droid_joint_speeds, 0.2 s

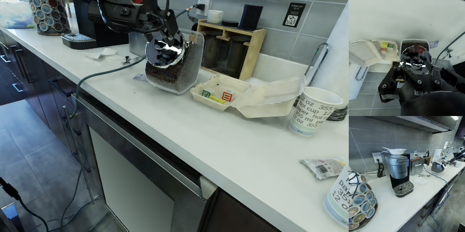R joints 5 5 -34 -125 60 151 -87, 590 -273 177, 63 9 -77, -17 99 -2, 70. Camera 202 -666 297, 64 52 -56, 67 -74 9

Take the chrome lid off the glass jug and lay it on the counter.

[-0.01, 0.07, 0.01, 0.04, 0.10, -0.03, -0.06, 0.20]
